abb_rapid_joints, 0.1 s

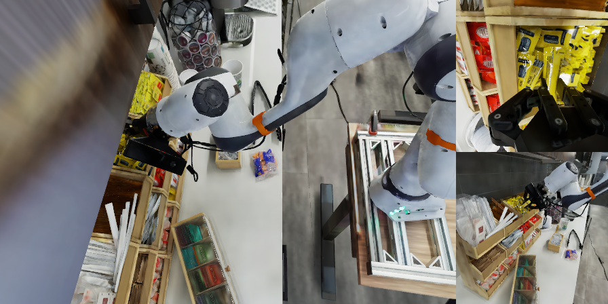R joints -15 13 16 -110 -54 170 137, 766 36 343, 76 -8 -65, 65 4 76, 23. Camera 393 352 932, 17 -44 -88, -98 -14 -12
MoveAbsJ [-15.2,13.2,16.0,-110.2,-54.0,170.0,137.4], vmax, fine, tool0;
g_MoveTo 22.8;

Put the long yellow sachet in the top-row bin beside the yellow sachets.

MoveAbsJ [-13.9,13.8,14.9,-109.1,-55.6,169.3,139.6], vmax, fine, tool0;
g_MoveTo 0.1;
